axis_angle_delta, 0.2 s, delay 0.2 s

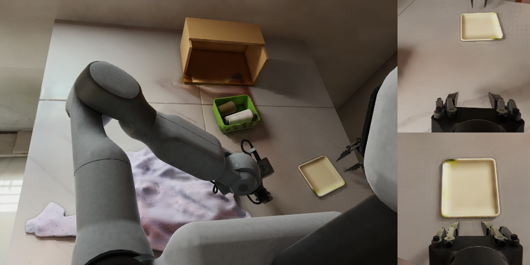R 360 -558 29, -11 32 -94, 94 33 0, 44. L 288 -228 34, 18 -62 -76, -96 -28 0, 60. Camera -12 202 857, 51 -24 -83, -12 -97 21

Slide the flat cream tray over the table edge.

right position: 0.1 0.1 0.0; rotation: -0.12 0.21 -0.97 0.2; gripper: 4.4
left position: 0.0 0.0 -0.3; rotation: 0.55 0.79 -0.26 0.2; gripper: 6.0
